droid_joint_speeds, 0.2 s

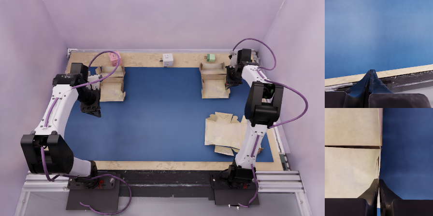R joints -7 123 92 -31 -7 -4, 488 -342 43, 48 7 -88, 1 -100 -8, 2. L joints 0 82 72 -69 10 -1, 251 275 159, 20 -17 -97, -1 -99 17, 0. Camera -163 6 959, 48 0 -88, 0 -100 0

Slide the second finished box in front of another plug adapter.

[0.00, 0.00, 0.00, 0.00, 0.01, 0.00, 0.58, 0.00, 0.00, 0.00, 0.00, 0.00, 0.00, 1.00]
